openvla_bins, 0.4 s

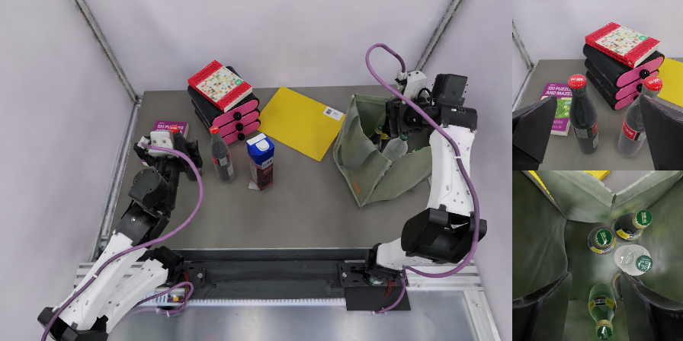R 394 -131 856, -17 -25 95, 95 -28 10, 53. L -207 -79 780, 0 -90 44, 100 -1 -3, 85. Camera 959, -4 -49 -87

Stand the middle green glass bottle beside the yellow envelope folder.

130 132 137 125 130 128 154 128 128 128 128 128 128 255
